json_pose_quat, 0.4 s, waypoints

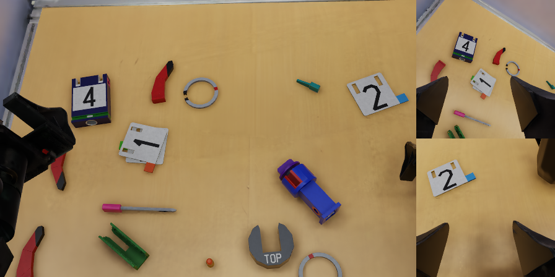R 367 -301 55, 97 1 -23, -3 -99 -15, 85. L 288 319 286, 93 22 -31, 33 -87 38, 85. Camera 2 -2 854, 43 12 -90, 6 -99 -10
{"right": {"position": [0.367, -0.301, 0.055], "rotation": [0.048, -0.781, 0.056, -0.620], "gripper": 0.085}, "left": {"position": [0.288, 0.319, 0.286], "rotation": [0.053, 0.768, 0.254, 0.586], "gripper": 0.085}}

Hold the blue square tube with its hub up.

{"right": {"position": [0.340, -0.273, 0.037], "rotation": [0.062, -0.837, 0.004, -0.544], "gripper": 0.053}}
